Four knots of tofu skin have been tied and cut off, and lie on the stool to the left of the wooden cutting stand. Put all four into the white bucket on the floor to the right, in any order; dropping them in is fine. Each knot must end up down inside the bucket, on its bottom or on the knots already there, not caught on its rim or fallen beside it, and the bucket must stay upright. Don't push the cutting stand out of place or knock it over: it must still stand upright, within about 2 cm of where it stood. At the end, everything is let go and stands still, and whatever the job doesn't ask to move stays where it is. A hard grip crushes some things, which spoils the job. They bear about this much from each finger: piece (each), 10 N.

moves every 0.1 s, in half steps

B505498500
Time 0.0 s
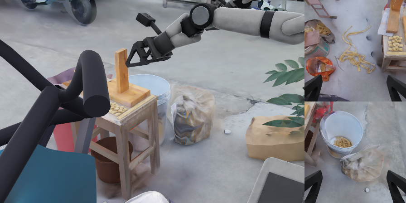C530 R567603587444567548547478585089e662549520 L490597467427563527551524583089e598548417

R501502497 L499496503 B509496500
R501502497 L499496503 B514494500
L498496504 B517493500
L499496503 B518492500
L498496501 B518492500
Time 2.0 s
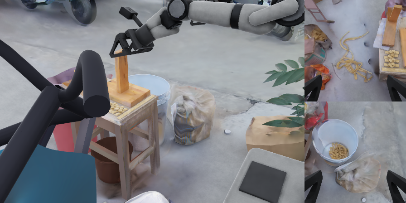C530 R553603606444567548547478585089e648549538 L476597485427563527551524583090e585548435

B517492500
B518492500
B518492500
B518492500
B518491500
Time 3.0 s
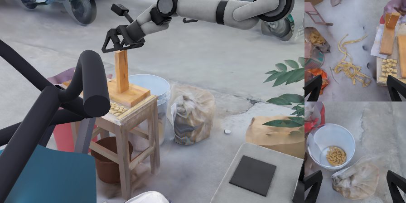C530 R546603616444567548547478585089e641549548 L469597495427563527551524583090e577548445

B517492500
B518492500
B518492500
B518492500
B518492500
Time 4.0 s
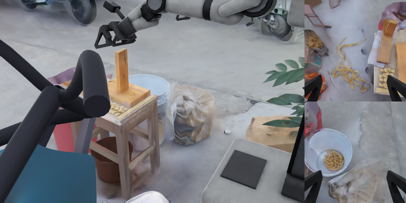C530 R539603626444567548547478585089e634549557 L462597505427563527551524583090e570548455

B518492500
B518492500
B518492500
B517492500
B517492500
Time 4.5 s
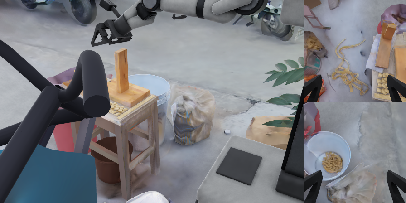C530 R535603631444567548547478585089e630549562 L458597510427563527551524583090e567548460

B517492500
B517492500
B518492500
B518492500
B518492500
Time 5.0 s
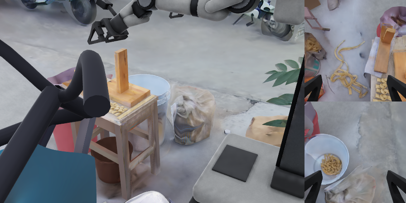C530 R531603635444567548547478585089e627549567 L455597515427563527551524583090e563548465

B517492500
B517491500
B517491500
B517491500
B518492500
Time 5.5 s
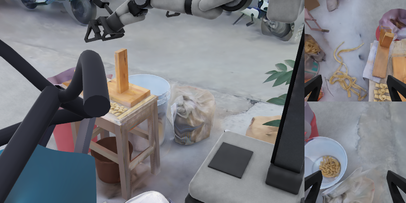C530 R528603640444567548547478585089e623549572 L451597520427563527551524583090e559548470

B518492500
B518492500
B517492500
B517492500
B517492500
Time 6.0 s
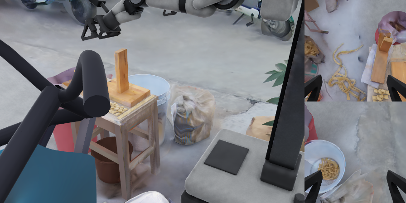C530 R524603645444567548547478585089e619549577 L447597525427563527551524583090e556548475

B517492500
B518492500
B518492500
B518492500
B517491500
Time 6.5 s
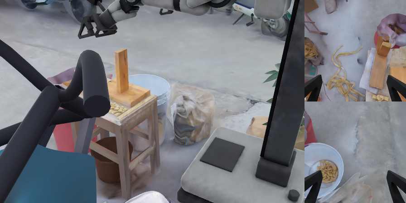C530 R521603650444567548547478585089e616549582 L444597530427563527551524583090e552548480

B517491500
B517491500
B517492500
B518492500
B518492500
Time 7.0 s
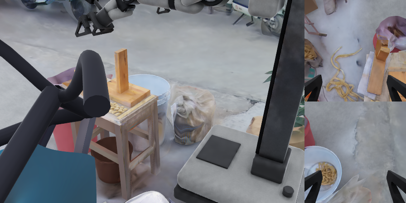C530 R517603655444567548547478585089e612549587 L440597535427563527551524583090e549548484

B513494500
B508496500
hold
hold
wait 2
R500514500e500514500 L500514500e500514500
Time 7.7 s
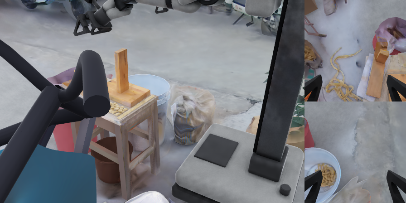C530 R515603657444567548547478585089e611550589 L439597537427563527551524583090e547549487

R500530500e500528500 L500528500e500528500
R499540498e500540500 L500540500e500540500
R500544500e500544500 L500544500e500542500
R501546502e500544500 L500544500e500544500
R500546500e500544500 L500544500e500544500
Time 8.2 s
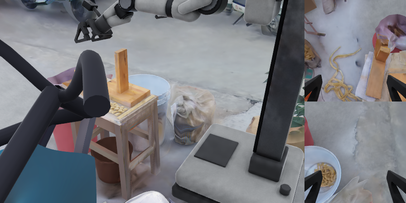C530 R515611657444567548547478585089e611557589 L439605537427563527551524583090e547556487

R502546499e500544500 L500544500e500544500
R502546499e500544500 L499544498e500544500
R502546499e500544500 L500544500e500544500
R501544502e500544500 L500546500e500544500
R501544502e500544500 L500544500e500544500
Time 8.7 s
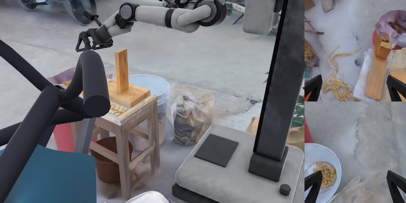C530 R515620657444567548547478585089e611565589 L439613537427563527551524583090e547564487

R500544500e500544500 L500546500e500544500
R500544500e500544500 L499546498e500544500
R501544502e500544500 L501546497e500544500
R501544502e500544500 L502546499e500544500
R500546500e500544500 L500546500e500544500
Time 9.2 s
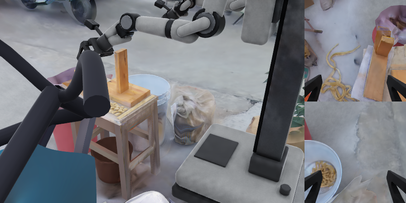C530 R515628657444567548547478585089e611574589 L439622537427563527551524583090e547573487

R499546498e500544500 L500544500e500544500
R500546500e500544500 L500546500e500544500
R503546501e500544500 L500546500e500544500
R503546501e500544500 L500546500e500544500
R500546500e500544500 L501546497e500544500
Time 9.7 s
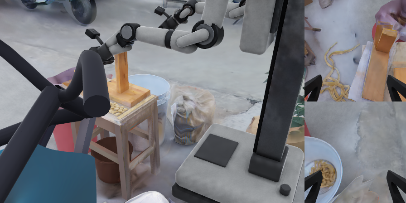C530 R515637657444567548547478585089e611583589 L439631537427563527551524583090e547582487

R500544500e500544500 L501546497e500544500
R503546501e500544500 L502546499e500544500
R503546501e500544500 L500544500e500544500
R500546500e500544500 L500544500e500544500
R500546500e500544500 L500544500e500544500
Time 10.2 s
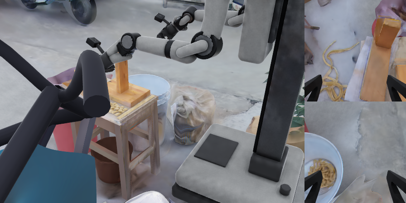C530 R515646657444567548547478585089e611592589 L439640537427563527551524583090e547591487

R501546502e500544500 L500544500e500544500
R502546499e500544500 L500544500e500544500
R502546499e500544500 L500544500e500544500
R503546501e500544500 L500546500e500544500
R501544502e500544500 L500546500e500544500
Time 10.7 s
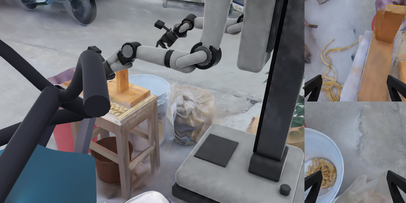C530 R515655657444567548547478585089e611600589 L439648537427563527551524583090e547599487

R500544500e500544500 L502546499e500544500
R500532500e500530500 L500532500e500532500
R500522500e500520500 L500522500e500520500
R502514499e500512500 L500512500e500512500
R502512499e500510500 L501510497e502510499
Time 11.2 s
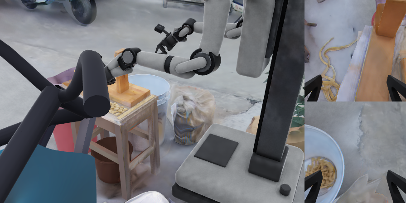C530 R515659657443567548547478585089e611605589 L439653537427563527551524583090e547604487

R502512499e500512500 L500510500e500512500
R500512500e500514500 L501510502e500514500
R500512500e500512500 L500512500e500512500
R499510498e500510500 L500508500e499510498
R501510497e500510500 L498508501e499510498
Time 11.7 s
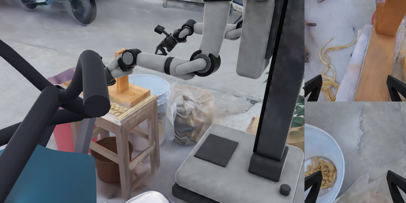C530 R515660657443567548547478585089e611606589 L439654537427563527551524583090e547605487

R502512499e500512500 L500508500e499512498
R502512499e501514502 L500510500e499514498
R500512500e500514500 L499510498e500514500
R500510500e500510500 L500508500e500510500
R500510500e501510502 L500508500e499510498
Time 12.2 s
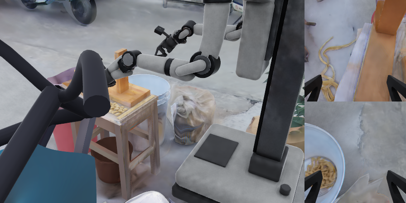C530 R515662657443567548547478585089e611607589 L439656537427563526551523583090e547606487

R502510499e501512502 L499506503e499512498
R501512497e501514502 L500510500e499514498
R500512500e500514500 L501512497e500514500
R501510502e500510500 L500508500e500510500
R502510499e500510500 L499506503e499510498
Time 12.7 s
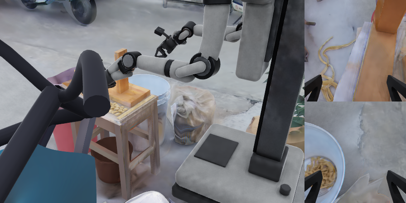C530 R515663657443567548547478585089e611609589 L439657537427563526551523583090e547607487

R501512497e500512500 L498506501e499510498
R499510498e500512500 L499508498e499512498
R500508500e500508500 L499508498e500510500
R500504500e500504500 Le500504500
Re500502500 Le500502500
Re500502500 Le500502500
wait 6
L510502497523500484488
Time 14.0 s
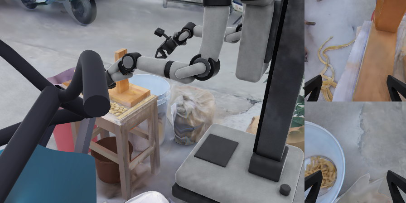C530 R516664657444567548547478585089e611610589 L439658538429564529551520583086e547609486

L519504496543502467488
L534504479523502468495
L553514472495506473500
L572518468482510471500
L583522459478512467500
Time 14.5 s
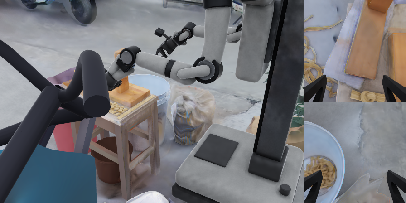C530 R516664657444567548547478585089e611610589 L451659531449579534556500583077e549609481

L587524459477512465500
L586526457477512465500
L576524463480510470500
L563522469481508476500
L547518481488506484500
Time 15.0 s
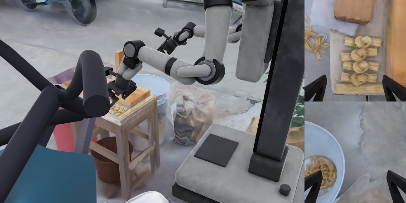C530 R516664657444567548547478585089e611610589 L469664522473594520562501579077e548606473

L532512490493506488500
L516510495497504495500
L507512500
L504510502
L504506502
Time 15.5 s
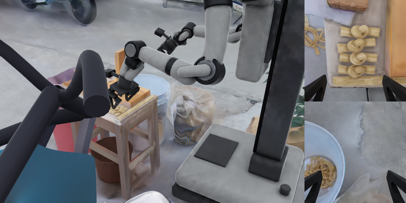C530 R516664657444567548547478585089e611610589 L471665521476595518563501578077e548606472

L504506502
L503508501e494496494
L503508501
L500506496
L497502495
hold
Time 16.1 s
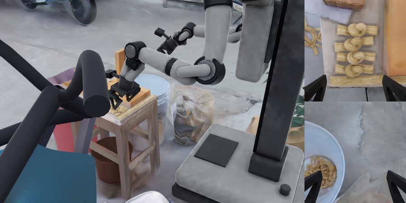C530 R516664657444567548547478585089e611610589 L472666521478596519564500577077e548605471

hold
L496514498
L495526499502498499500
L497536502
L498536508
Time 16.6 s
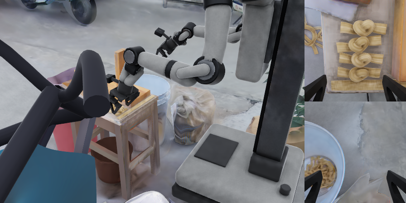C530 R516664657444567548547478585089e611610589 L471671519478596518563500578077e547605471

L501528509
L501522509
L500514507
L502512508
L501506509502500499480
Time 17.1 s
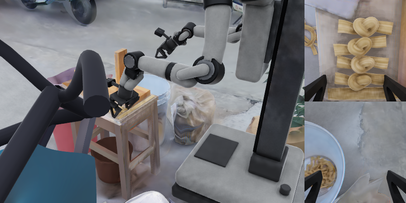C530 R516664657444567548547478585089e611610589 L471675520477596518563500578072e547606472

L502504508502500499480e493498500
L504504507502500499490e493498497
L504504507
L503506501
L503506501
L504492500
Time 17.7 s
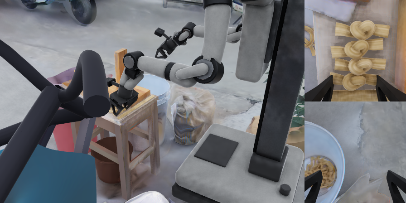C530 R516664657444567548547478585089e611610589 L471675521477596519563499578057e547605472

L508480498
L505460497
L501448497
L498454492
L499466494
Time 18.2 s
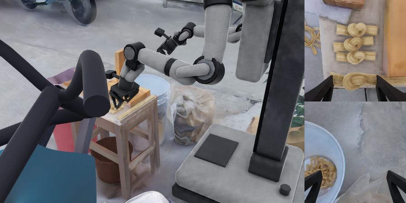C530 R516664657444567548547478585089e611610589 L473666521478596519563499577057e547605470

L501484495
L498494497
L498496497
L498496497
L496496498e494496494
L495494499
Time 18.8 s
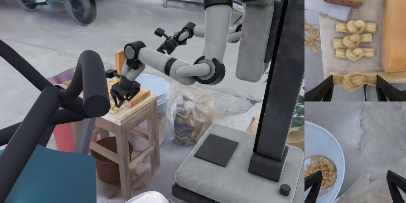C530 R516664657444567548547478585089e611610589 L474665521479596519563498578057e547605470

L493496497
hold
hold
hold
hold
L503498505502502503500
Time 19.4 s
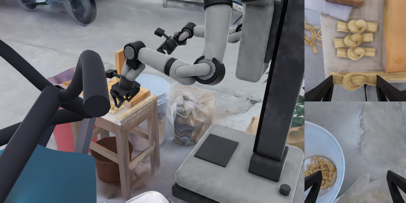C530 R516664657444567548547478585089e611610589 L473665520478596519563499578057e548605469

L507496508504502507500
L517488520511506514500
L530490526515510517500
L551488549519516519500
L562486563523518523500
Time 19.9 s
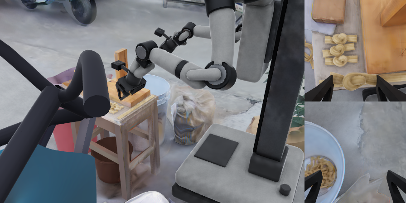C530 R516664657444567548547478585089e611610589 L478659529465587534569500572057e556607464

L577496584520520518500
L594510597513522511500e535510495
L588510611511520507500
L572508611510518508500
L546514619509514507500
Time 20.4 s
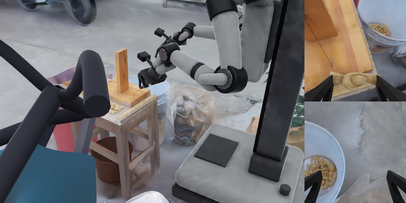C530 R515664657444567548547478585089e611610589 L498660554464579550581500559057e563609466

L530518627508510505500
L505522632508506505500e490526604
L492520638509506504500e489520617
L492524642509506499500
L495520647509506499500
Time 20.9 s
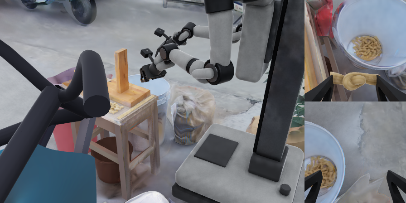C530 R515664657444567548547478585089e611610589 L498668585464576554583501555057e558612491

L492520645508506502500
L493518644508508502500
L499514629507508500500
L498508613507506500500e486462609
L497502581507504500500e493468581
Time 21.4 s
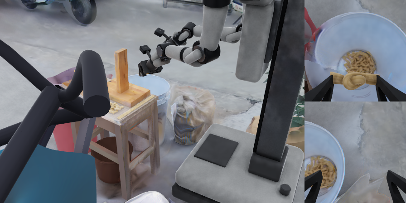C530 R515664657444567548547478585089e611610589 L495674613464572559586501552057e553606517

L504500556
L508498533
L506502513
L505500509
L506500506
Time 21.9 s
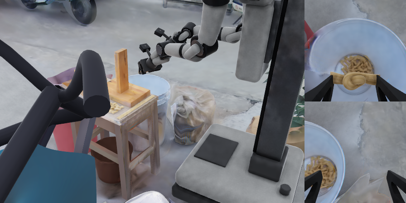C530 R515664657444567548547478585089e611610589 L495674618464572560586500551057e552603523

L506502506
L506502506
L506502506
L502502503
hold
hold
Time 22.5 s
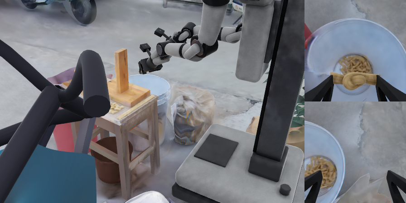C530 R515664657444567548547478585089e611610589 L496674619465572560586499551057e552603523

hold
L500502500500500500521
L500502500498500501521
L502498485498500501512
L504496472
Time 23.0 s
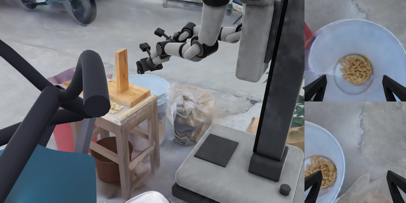C530 R515664657444567548547478585089e611610589 L495672618464571561586500551077e552604521

L507488438497498499500
L519496407493496497500
L521494375492496498500
L523492360492496498500
L526488353492496498500e549532377
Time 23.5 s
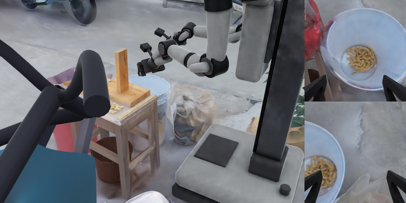C530 R516664657444567548547478585089e611610589 L498665594464573558585499553077e559612498

L528488352491496496500e553520382
L524486355492496495500
L523486356492496495500
L509486359491494494500
L493492361490492492500
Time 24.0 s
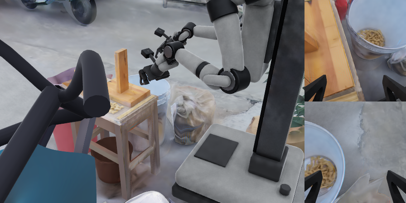C530 R516664657444567548547478585089e611610589 L499660558463577552581499558077e568613472

L465494372489488493500
L448496382490484492500
L432500391489482490500
L422498398486480488500
L423506430480478479500
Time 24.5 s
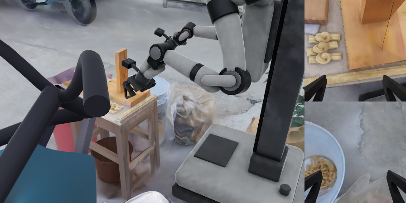C530 R515664657444567548547478585089e611610589 L482660528464586535570500572077e564610466

L416504453477476477500e399482542
L425510484482482478500e400478551
L434520495482486483500
L464530506489492486500
L484532508494498490500
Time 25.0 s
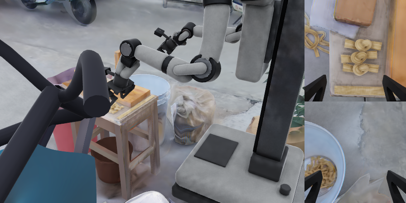C530 R515664657444567548547478585089e610610589 L466664523475595518559500581077e545606476

L496522505
L503516505
L504508507
L506508506
L505506504
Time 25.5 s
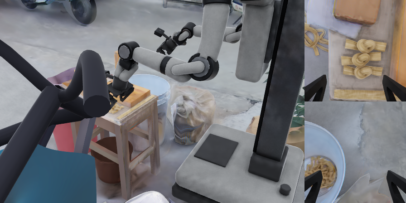C530 R515664657444567548547478585089e610610589 L466667523477596517559500581077e544605477

L505504504
L505504504
L505504504
L504504502
L503504501
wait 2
L504512502
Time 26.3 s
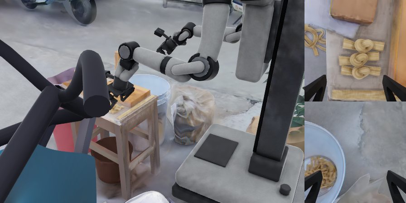C530 R515664657444567548547478585089e610610589 L466667523477596517559500580077e544605478

L505520504498502501500
L508530505
L509532507
L505528501
L503524498
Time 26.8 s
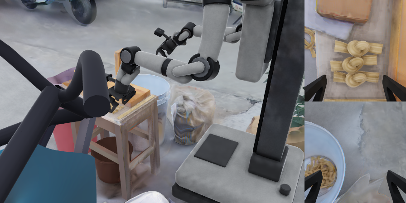C530 R515664657444567548547478585089e610610589 L467672525477596518560500580077e544606479

L499518494
L499514494
L498508497500500500479e493496492
L499504498500500500479e493496492
L501504495497500499490
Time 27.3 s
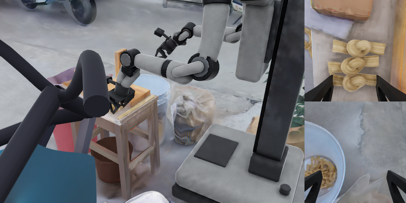C530 R515664657444567548547478585089e610610589 L468674525477596519561499580057e544605478

L500504493
L499504494
L499504494
L502492492
L505480492
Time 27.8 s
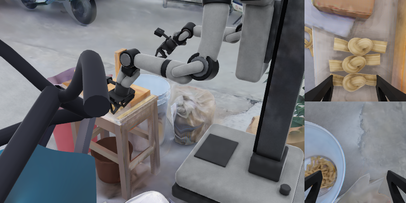C530 R515664657444567548547478585089e610610589 L468674524478596517561500579057e544605478

L502458496
L502448499
L497454495
L500468496
L501486495
